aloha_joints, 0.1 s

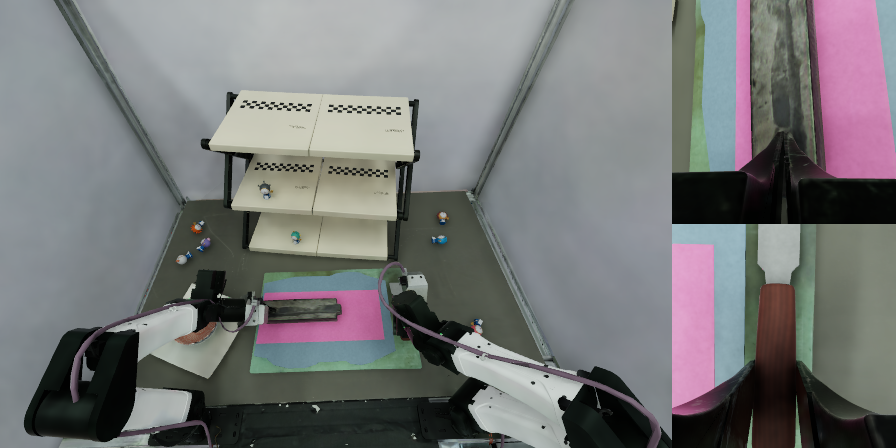R joints 37 61 20 -9 25 26, 232 -202 33, 72 2 -69, 2 -100 -1, 31. L joints -6 80 29 -10 57 83, 255 157 45, 18 -86 -48, -92 2 -39, 0. Camera -88 -24 811, 65 0 -76, -2 -100 -1
[-0.101, 1.399, 0.509, -0.170, 0.995, 1.457, 0.00, 0.645, 1.057, 0.357, -0.149, 0.442, 0.461, 0.36]

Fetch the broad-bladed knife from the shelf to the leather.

[-0.107, 1.420, 0.486, -0.217, 0.910, 1.460, 0.00, 0.638, 1.061, 0.348, -0.181, 0.422, 0.469, 0.30]
